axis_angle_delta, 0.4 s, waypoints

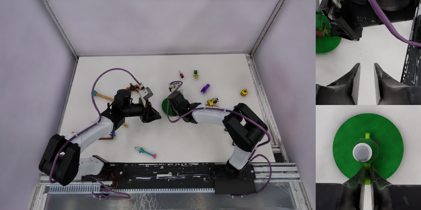R 332 -49 45, 69 20 -70, 26 -97 -1, 9. L 239 39 159, 22 -92 -33, -84 -35 41, 21. Camera -150 17 968, 48 2 -88, -1 -100 -3

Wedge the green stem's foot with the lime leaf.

right position: 0.9 0.2 0.6; rotation: 0.43 -0.83 -0.36 1.1; gripper: 0.0
left position: 0.0 0.0 0.0; rotation: 0.00 -0.16 -0.99 0.5; gripper: 2.0
